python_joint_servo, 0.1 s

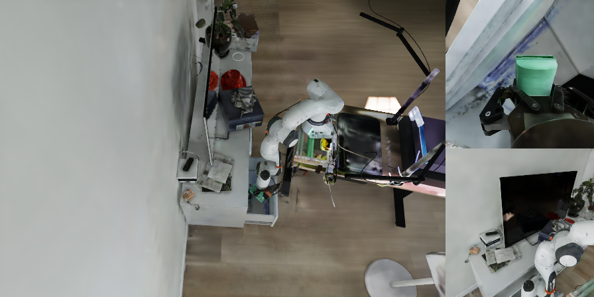R joints 48 99 1 -78 -52 177 132, 240 382 197, 1 -1 -100, 53 85 0, 74. Camera 308 1256 2320, 13 -49 -87, -97 -25 0
arm.servo_j([0.830, 1.721, 0.022, -1.353, -0.908, 3.081, 2.311])
arm.gripper.move(0.074)

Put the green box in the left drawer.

arm.servo_j([0.826, 1.739, 0.025, -1.338, -0.913, 3.086, 2.299])
arm.gripper.move(0.034)
